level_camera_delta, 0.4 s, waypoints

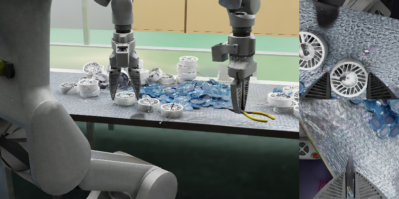R 287 468 1204, 6 100 3, 65 -6 76, 16. L -87 486 1373, 0 100 9, -100 1 -1, 78. Camera 515, 0 34 94, 100 0 0

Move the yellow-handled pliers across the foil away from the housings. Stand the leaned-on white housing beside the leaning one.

R551499485501452496494 L504506498499500500495
